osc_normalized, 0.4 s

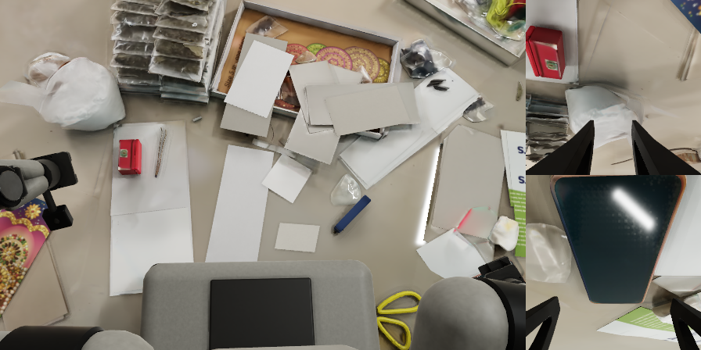R 141 -585 56, 17 -39 -90, 92 39 0, 88. L 387 424 187, 43 11 -90, -26 97 0, 30. Camera 106 49 999, 31 -6 -95, -2 -100 6

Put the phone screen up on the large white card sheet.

[0.000, 0.000, 0.000, 0.000, 0.000, 0.000, -1.00, 0.000, -0.017, -0.006, 0.002, 0.000, -0.003, 0.32]
